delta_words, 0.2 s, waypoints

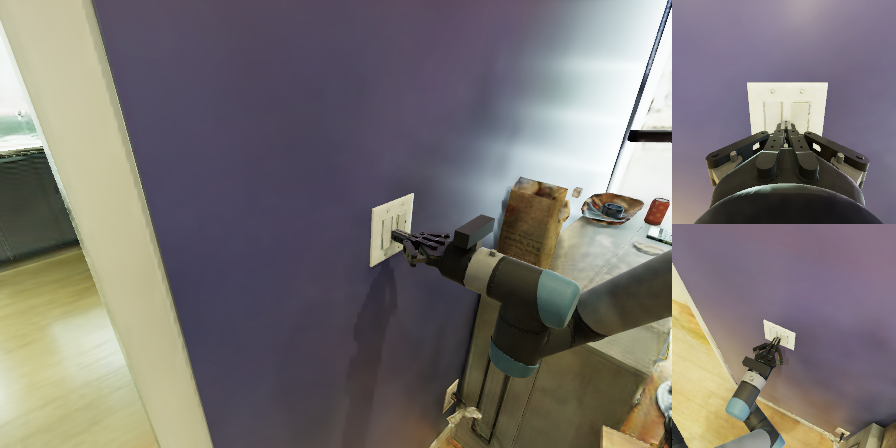R 129 327 614, -69 0 73, 73 1 69, 1. Camera 688, 0 44 90, 100 1 0

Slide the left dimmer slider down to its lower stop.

R right 5 down 1 near 5 close 1
